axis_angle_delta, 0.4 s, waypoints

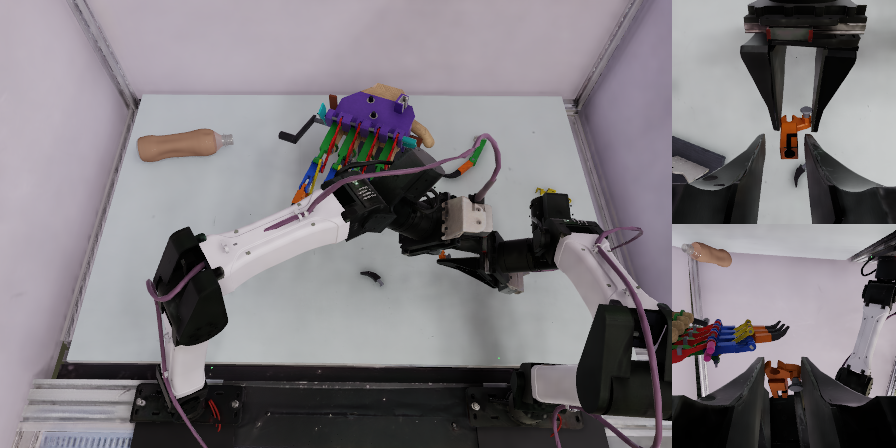R 234 -162 162, 16 83 -53, -99 13 -9, 28. L 239 -140 204, 8 -73 -68, -98 7 -19, 30. Camera -174 18 958, 51 2 -86, 2 -100 -1

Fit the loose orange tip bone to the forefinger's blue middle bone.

right position: 0.1 0.0 0.0; rotation: -0.14 -0.97 -0.19 0.4; gripper: 0.0
left position: -0.3 0.0 -0.1; rotation: 0.07 0.98 -0.18 0.6; gripper: 0.0
